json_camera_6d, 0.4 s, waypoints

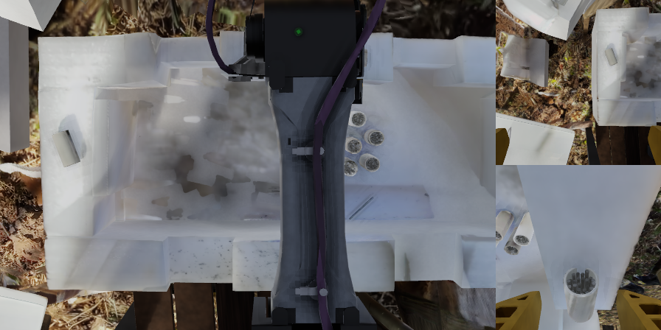R 109 -120 713, 37 -9 93, 1 -100 -10, 47. L -298 118 504, 1 -56 83, 100 -1 -2, 93. Camera 869, -3 10 -99
{"right": {"position": [0.109, -0.120, 0.713], "rotation": [-0.930, -0.047, 0.365, 0.012, -0.995, -0.097], "gripper": 0.047}, "left": {"position": [-0.298, 0.118, 0.504], "rotation": [-0.018, -0.825, -0.564, 1.000, -0.009, -0.018], "gripper": 0.093}}

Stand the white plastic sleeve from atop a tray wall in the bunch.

{"right": {"position": [0.107, -0.122, 0.716], "rotation": [-0.930, -0.052, 0.364, 0.014, -0.994, -0.107], "gripper": 0.048}, "left": {"position": [-0.298, 0.118, 0.504], "rotation": [-0.018, -0.825, -0.565, 1.000, -0.010, -0.018], "gripper": 0.093}}
